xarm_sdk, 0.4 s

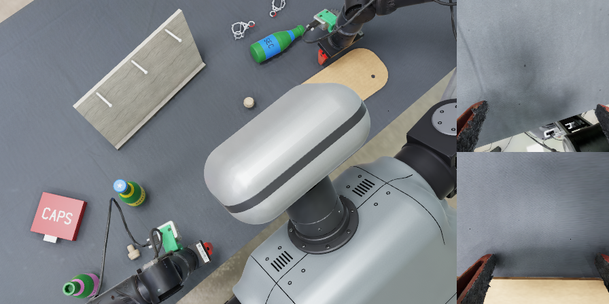R 311 -437 14, 1 0 -100, -10 -100 0, 75. L 145 182 57, 6 -25 -97, -23 -95 23, 84. Camera 90 121 1064, 18 -15 -97, -64 -76 0
right.set_servo_cartesian([311.2, -437.2, 14.1, -180.0, -0.3, -5.5])
right.set_gripper_position(762)
left.set_servo_cartesian([145.4, 182.1, 56.5, 166.7, -6.4, -12.0])
left.set_gripper_position(850)

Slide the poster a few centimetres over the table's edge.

right.set_servo_cartesian([291.7, -435.2, 14.2, -179.9, -0.1, -7.2])
right.set_gripper_position(767)
